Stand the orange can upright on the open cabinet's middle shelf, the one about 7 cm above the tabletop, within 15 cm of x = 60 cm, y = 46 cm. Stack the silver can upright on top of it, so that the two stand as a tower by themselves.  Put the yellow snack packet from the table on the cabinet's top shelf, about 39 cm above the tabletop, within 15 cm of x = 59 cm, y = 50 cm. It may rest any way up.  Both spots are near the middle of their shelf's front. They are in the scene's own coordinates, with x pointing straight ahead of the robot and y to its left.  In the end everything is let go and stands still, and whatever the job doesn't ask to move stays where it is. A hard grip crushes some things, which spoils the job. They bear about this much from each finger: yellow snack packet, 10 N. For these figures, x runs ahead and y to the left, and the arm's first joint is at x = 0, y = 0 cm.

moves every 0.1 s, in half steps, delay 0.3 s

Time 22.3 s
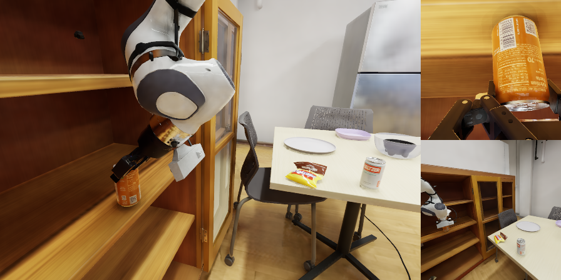C518 R444559365429568520473500404058e550445299

R503498500498500499514
R503498500498500499505
hold
R504498498
R504498498
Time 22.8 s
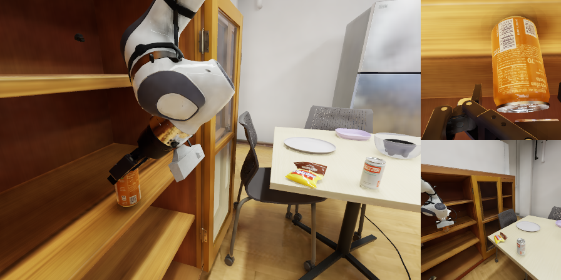C518 R444560365429568519473500404088e550445299

R504498498
R504498498
R504498498
R503498500
R503496500
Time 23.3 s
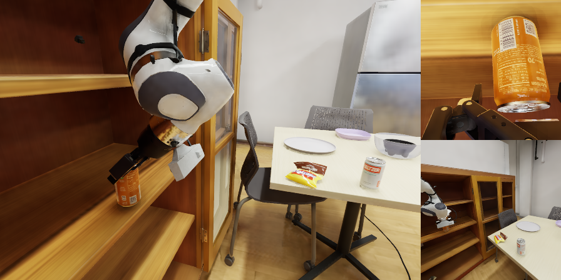C518 R444560365430568519473500404088e550445299

R502496501
R502496501
R502496501
R502496501
R503496500
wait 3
R528496493
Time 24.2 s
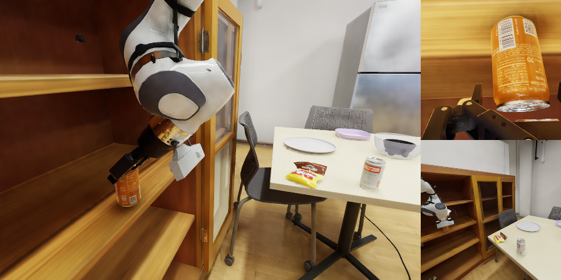C518 R444560365430568519473499404088e550445299

R552490486
R579484481
R592476476
R597470472
R571472478
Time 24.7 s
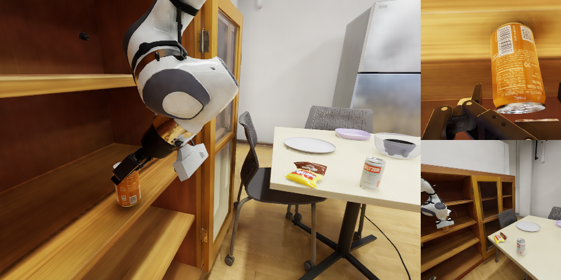C518 R447560364431569519473499404088e552443298

R572476483500500507500
R575478486500502507500
R587482490500504507500
R564482495500502507500
R565484503498504509500
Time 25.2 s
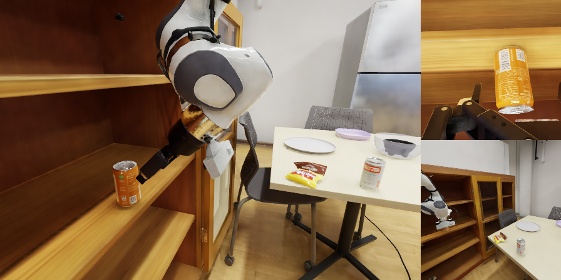C518 R463557360432571520472500404088e560434295

R569484511497506510500
R581488515497508510500
R561488515499506512500
R563488516499508512500
R565488520499510512500
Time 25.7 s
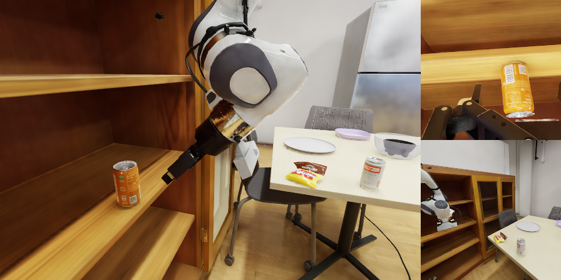C518 R478557360433571520469498405088e567428292

R575490523497512510500
R555488520500508510500
R558486523500508510500
R562486523500510510500
R573488526499510512500
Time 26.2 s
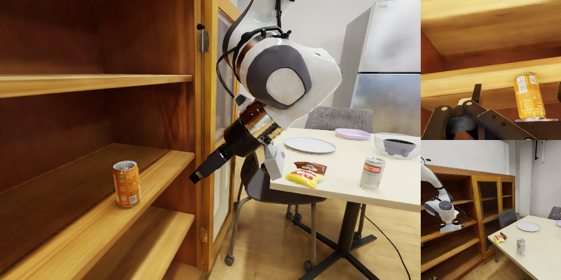C518 R493559362433571522463494407088e573425291

R555486523500508510500
R561486525500508510500
R564486525500508510500
R574488527500508510500
R557486524501506508500
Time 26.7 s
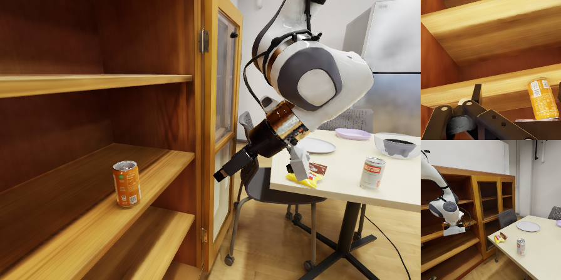C518 R507559365434571525456491411088e578423291

R560486527501508508500
R563486526501508508500
R575488530501510508500
R557486527501508508500
R560486529503508510500
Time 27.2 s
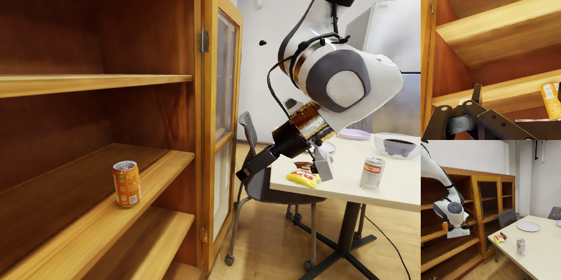C518 R520560367435570528451488413088e582421290

R565486530503508510500
R575488533503510510500
R557486530504508508500
R561486532504510508500
R565486533505510506500
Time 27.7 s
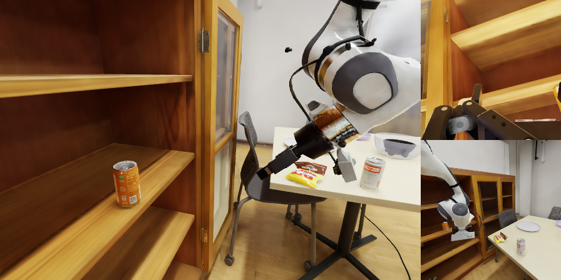C518 R536562370436570531445486417088e587420291

R577486537505510506500
R561486532507508508500
R564486535508508506500
R568486535508508506500
R582488538509510504500
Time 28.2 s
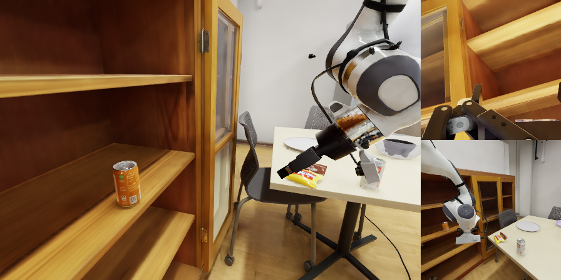C518 R548562373437570534440485421088e590420291

R564486535509508504500
R568486535511508506500
R572488538512508504500
R584490542512510504500
R567490537510508503500
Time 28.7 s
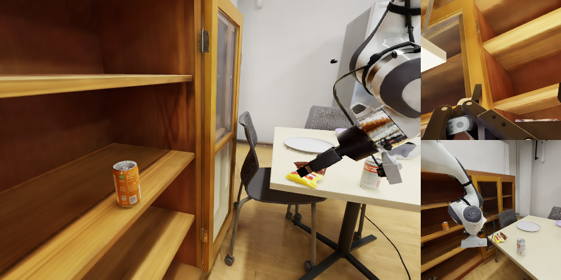C518 R562563376440569539435485426088e594420292

R570492539510508503500
R575494540512510501500
R585496543513512502500
R569498538512508501500
R575500540512508501500
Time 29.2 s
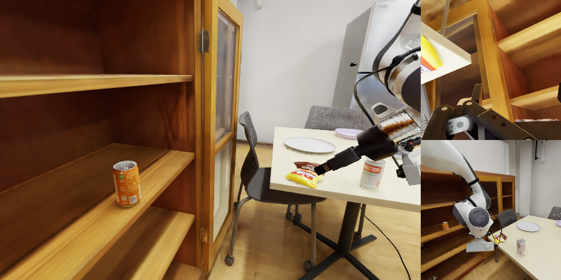C518 R575563379442568545430486430088e598420293

R581504542513510499500
R592504548513510499500
R576504546513508499500
R580504549513510499500
R585504553514510498500
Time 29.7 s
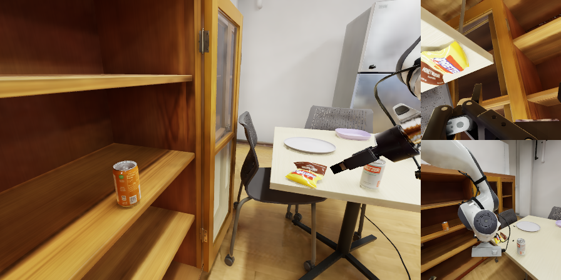C518 R588563381446567551425488435088e601420294

R597504557514512498500
R580504554512508497500
R587504554512510497500
R591506555514510495500
R602506558514512495500
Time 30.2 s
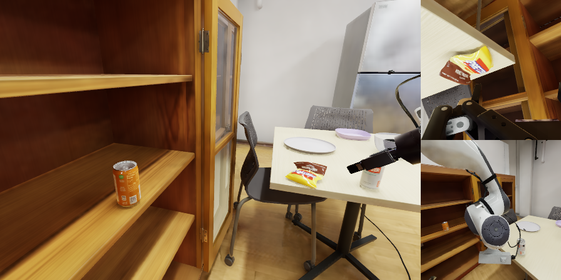C518 R602564384450565557420490441088e604421296

R585506553512508497500
R590506554514510495500
R594506554514510495500
R604506557514512495500
R588506552514510495500
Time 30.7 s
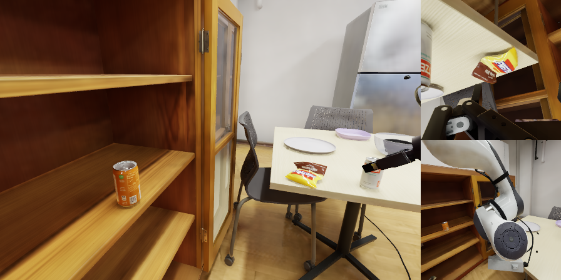C518 R615565387455564563416492447088e607423300

R592506553514510495500
R591506552514510495500
R591506555515512493500e503536550
R588504552515510493500e502536548
R569504548512508494500
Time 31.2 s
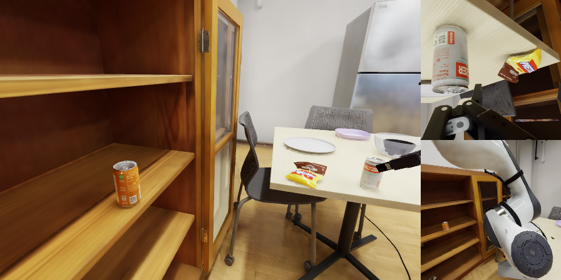C518 R628566390459562567412494452088e610426303

R558504546510506493500
R548502546510504493500
R547500544510504493500
R546500542510504493500
R545498540512504494500
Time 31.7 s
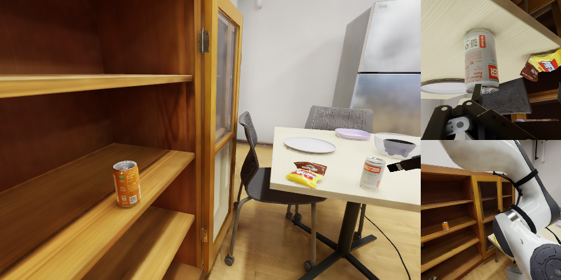C518 R639567393464560571410495458088e612429307

R545498540511504496500
R546498539511504496500
R546498539510504493500
R542496538509504494500e493522527
R536496536509502494500e491520526
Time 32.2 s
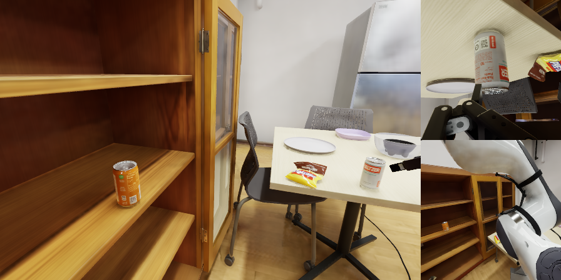C518 R642568394465560572409496459088e612430309

R528494536509500494500
R524496535509500494500
R519496534509500494500
R519496534508500493500
R516498529506500495500
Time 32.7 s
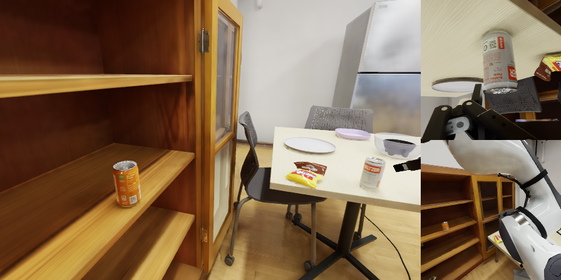C518 R645568394466559573408496460088e613431310

R510500520504498495500
R506502509
R503502502
hold
R500498497
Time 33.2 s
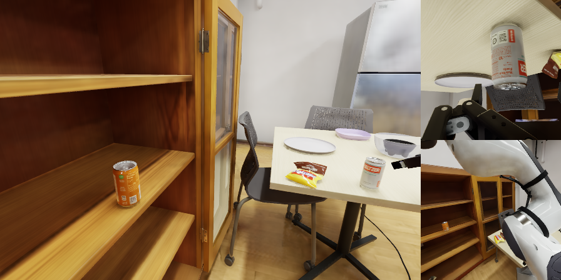C518 R647567399467558575408499460088e612433312

R500496497
R500496497
R500496497
R498496496
R498496496
R498496496
R498496496
R498496496
R498496496
R498496496
R498496499
R498496499
R498496499
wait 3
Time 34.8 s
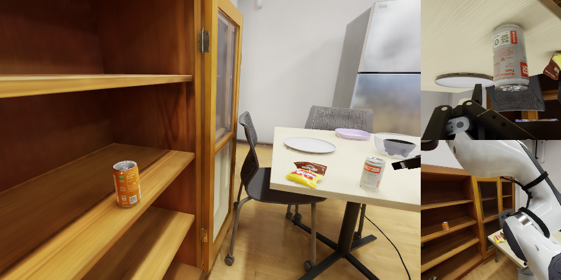C518 R648568399467558575408500460088e611434313

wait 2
R491516518
R483532540
R477546558
R480556567
R490558557
R494558552
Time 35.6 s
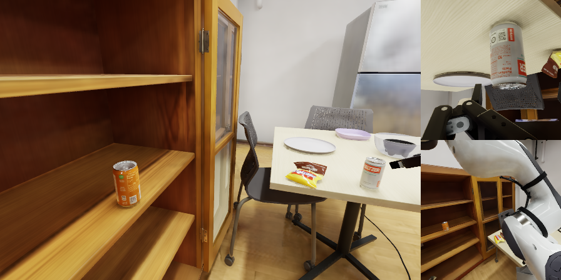C518 R646568400467557575408499460088e611434313

R497554548
R498550546e476550547
R500544537e475544541
R499542534
R497538530
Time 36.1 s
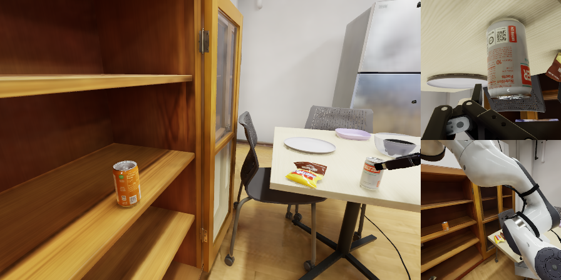C518 R642573408466556576409499459088e610439319

R497534530
R497534530
R497534530
R495534531
R495532526e469536529
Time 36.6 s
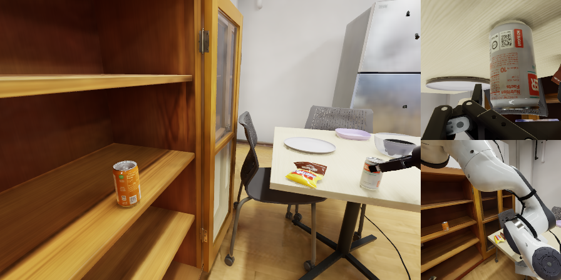C518 R641576412466556576409500459088e608443322

R496530522e471532526
R497526518
R499524514
R502520514
R502518514497502500460
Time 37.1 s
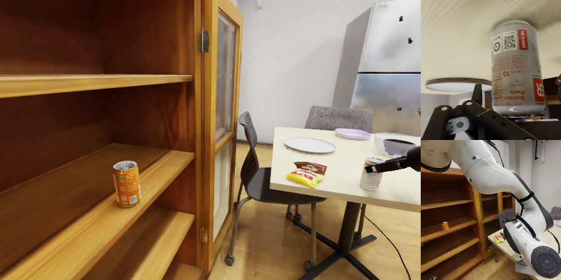C518 R640578414467556576409500459088e607445324

R499518512497502500460
R498516509498502499460
R499510504498500499460
R502504501498500499460
R504498498500500500460
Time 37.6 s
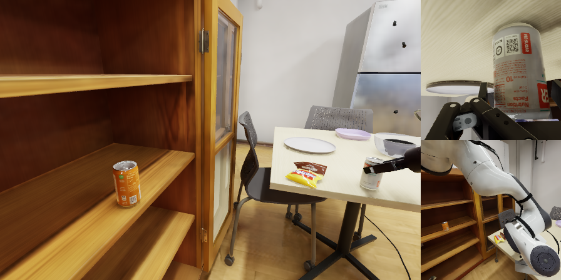C518 R640580415467557575408500460071e605447325

R502498497500500500460
R501498496500500500460
R501498496
R501498496
R501498496
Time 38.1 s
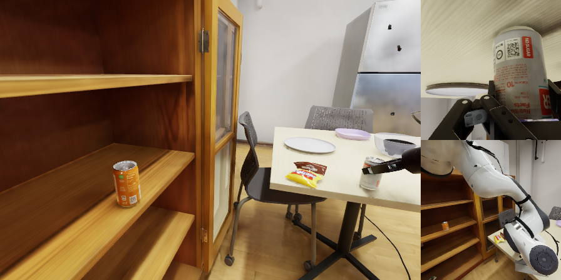C518 R640581416468557575408500460058e604448326

R501498496
R501498496
R501498496
R501498496
R501498496
R501498496
R501498496
hold
R497498498
R497498498
R497498498
R497498498
R496498499
R496498499
R497498500
R496498502
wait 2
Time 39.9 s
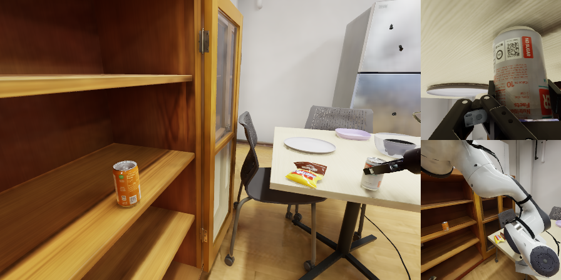C518 R641581415468558575408500460058e604448326

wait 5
R485476497
R466456492500498500490
R439444488500492500490
R417440481500488500490
R407444478500484500490
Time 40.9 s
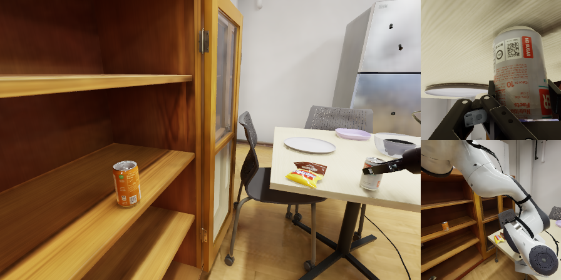C518 R639580415467558575408500460058e604447325

R399456475500480500490
R399466472500478500490
R400472474500478500490
R427480478500484500490
R428480479500484500490e468480476
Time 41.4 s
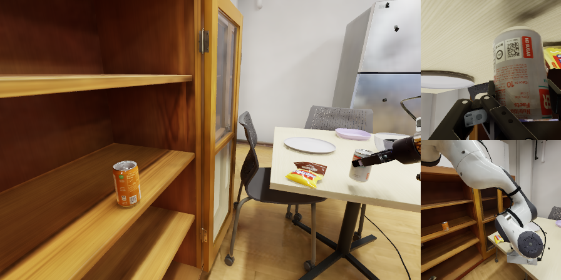C518 R623571413459557571413500450058e601439319

R425480480500482500490e468480476
R414478479500480500490
R430478483500484500490
R429476482500484500490
R427476481501482498490
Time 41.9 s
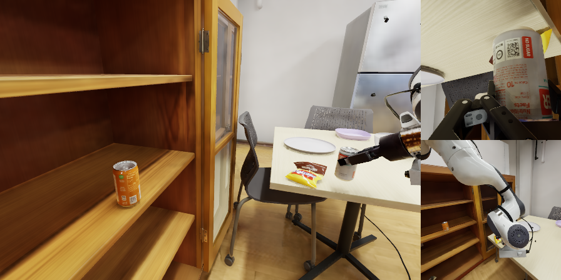C518 R610569410452558566419500441058e597435315

R418474479501480498490
R435478484500484500490
R429478482500484500490
R424478481500484500490
R414478479498482499490
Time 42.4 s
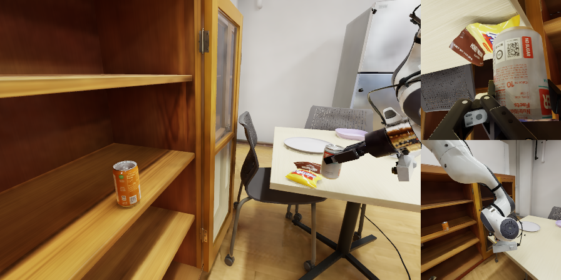C518 R595566407444557560427500432058e594432311

R430482483498486499490
R429480482498486499490
R424478481499486502490
R415476477499486502490
R433480483497490500490
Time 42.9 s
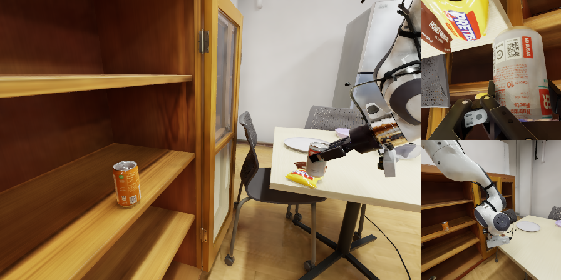C518 R581563404438557554435501424058e591429308

R430480481497490500490
R425478480497488500490
R415476477496486502490
R433482480496490502490
R428480479496492502490
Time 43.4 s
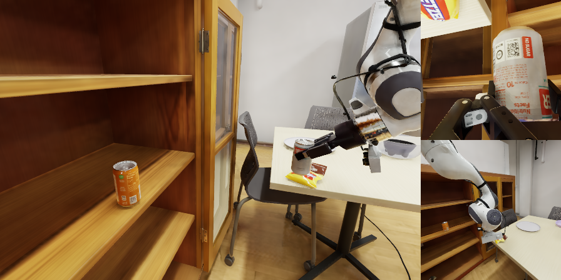C518 R566559400433557547443502418058e589427304

R427480478493492502490
R415476477493490502490
R431480482493494502490
R428480479493494502490
R425478480494494501490
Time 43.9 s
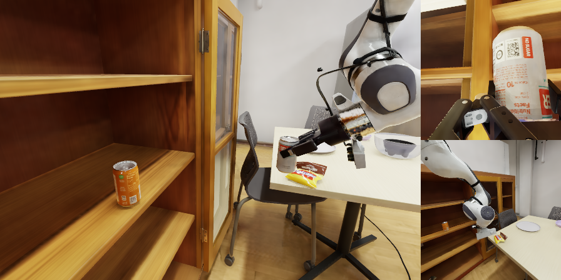C518 R554556397430557542450503413058e587425300

R415476477493494502490
R431482482493496502490
R427480481493496502490
R424480481493496502490
R414476482493494502490
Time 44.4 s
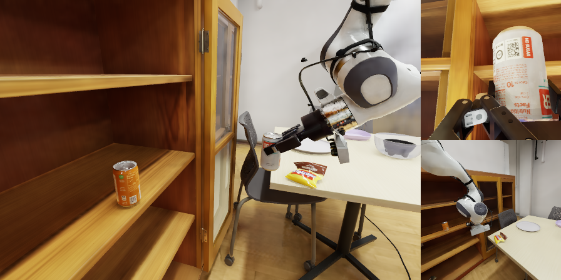C518 R540552393427557537457503410058e585424297

R429480488494498501490
R424480489494498501490
R421480489494498501490
R411478486495496504490
R427482491495498504490
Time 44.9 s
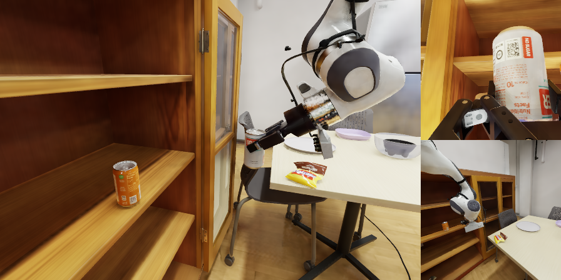C518 R526548388425558532463503407058e583422293

R423482490493498502490
R420482491493498502490
R408478487493496502490
R424484491493498502490
R421484489493498502490
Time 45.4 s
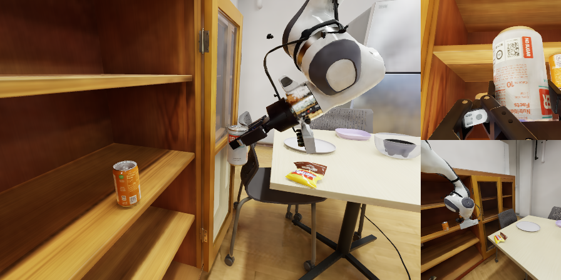C518 R514545384423558528468503405058e581422291

R417484488493498502490
R406482486493496502490
R423488490493498500490
R419490488493496500490
R415492487493496500490
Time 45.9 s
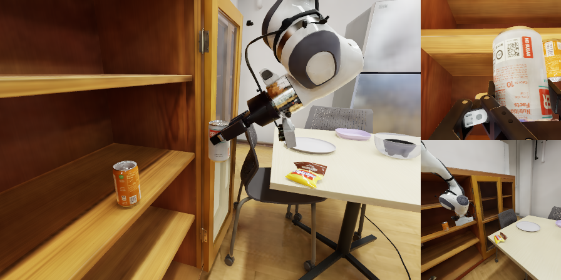C518 R500540381421557524472503404058e579422289

R405490487493496500490
R422498492493498500490
R416504490491498498490
R411508489491498498490
R408510490491498498490
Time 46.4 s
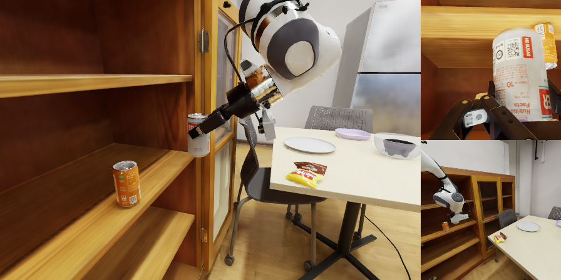C518 R485534376420556520478504403058e576422287

R399512485491498498490
R393516483491498498490
R406520486491500498490
R403524486491500498490
R403526486493502500490
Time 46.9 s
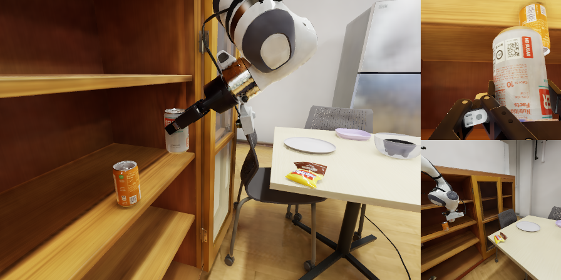C518 R473531372419556517481503402058e572423286

R419526492493502500490
R420528491493504500490
R426530493493506500490
R429530492493506500490
R439528495493506500490
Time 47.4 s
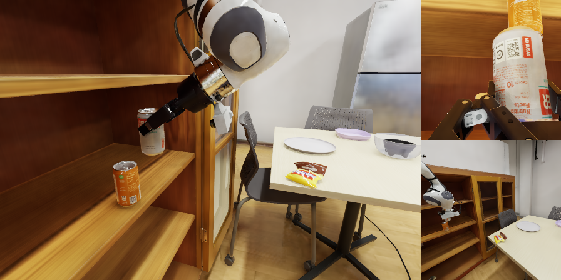C518 R460531368419557515484503401058e567426287

R445528497492506501490
R451526499492506501490
R453526500492508501490
R456526500492508501490
R455528497492508501490
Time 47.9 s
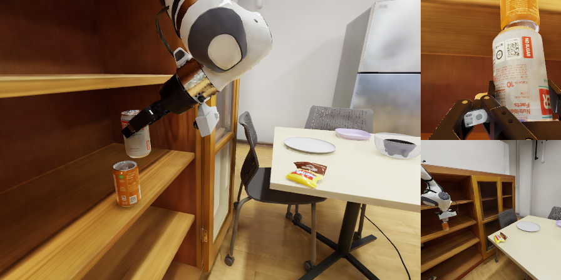C518 R452531365419557515485504401058e563428287

R456528495492506501490
R458528496492506501490
R462526497492506501490
R467526501492506501490
R473526503492506501490
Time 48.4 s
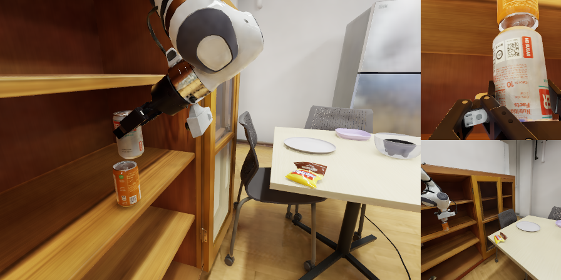C518 R448532365419557515485504401058e561429287

R476526502492506501490
R479526502492506501490
R479526502492506501490
R480524500493506500490
R486518502496504499490
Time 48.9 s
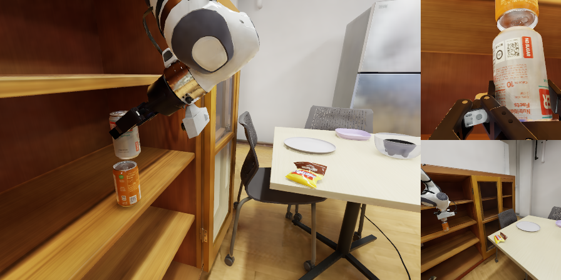C518 R446532364419557515484503401058e559430287

R492508504
R498500506
R502494504
R504494501
R504496498
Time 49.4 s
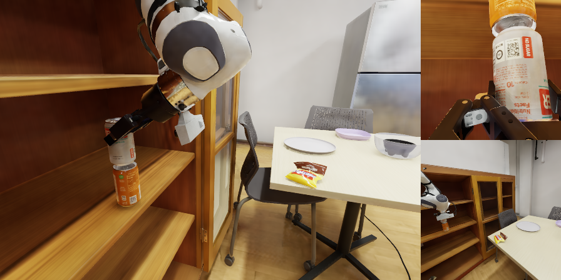C518 R443536364420558515482500402058e556433288

R504498495
R504498495
R504498495
R504498495
R504498495
R504498495
R504498495
R504498495
R505498496
R505498496
R505498496
R502498497
hold
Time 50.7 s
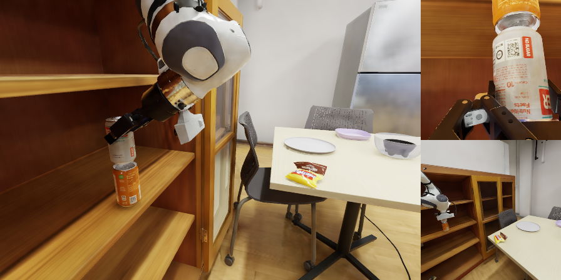C518 R443535365420558515481500402058e556433288

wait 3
R497504500
R496508502
R496512502
R496516502
R495518504
R495522504
R494522505
